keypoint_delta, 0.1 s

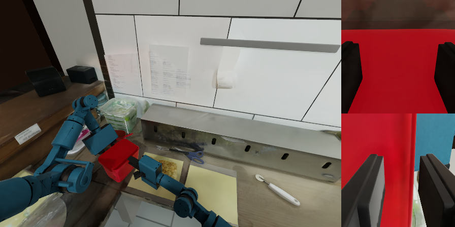R -175 572 425, -85 0 53, 0 -100 0, 19. L -296 626 496, 37 91 -21, 51 -1 86, 42. Base. Camera 689, 0 58 81, 100 -1 0

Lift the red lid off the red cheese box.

R500496500500492499500507498 L501500500498500495503500503 B500500502
